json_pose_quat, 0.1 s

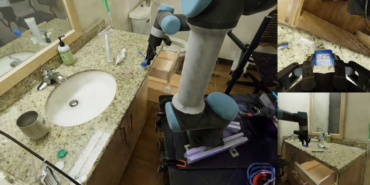R 415 257 66, -16 29 -94, -99 -8 14, 37. Camera -353 322 618, 67 -1 -74, -1 -100 0
{"arm": {"position": [0.415, 0.257, 0.066], "rotation": [0.052, -0.715, 0.678, 0.161], "gripper": 0.037}}

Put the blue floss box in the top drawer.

{"arm": {"position": [0.426, 0.169, 0.062], "rotation": [0.048, -0.626, 0.769, 0.124], "gripper": 0.000}}
